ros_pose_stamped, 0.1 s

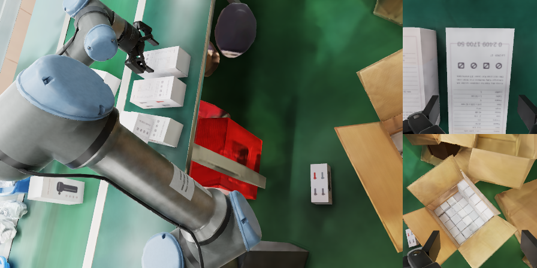R 368 -309 1148, 46 0 -89, 2 -100 1, 88. L 485 630 822, -1 0 -100, 97 26 -1, 88. Camera 205 -175 1584, 10 57 -81, 34 -79 -51
right_pose: {position: {x: 0.3678, y: -0.3092, z: 1.1481}, orientation: {x: 0.972, y: 0.012, z: 0.237, w: 0.003}}
right_gripper: {position: 0.0876}
left_pose: {position: {x: 0.4850, y: 0.6303, z: 0.8220}, orientation: {x: -0.610, y: -0.792, z: 0.003, w: 0.003}}
left_gripper: {position: 0.0875}

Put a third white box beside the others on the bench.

left_pose: {position: {x: 0.4850, y: 0.6303, z: 0.8562}, orientation: {x: -0.581, y: -0.814, z: 0.002, w: 0.003}}
left_gripper: {position: 0.0876}
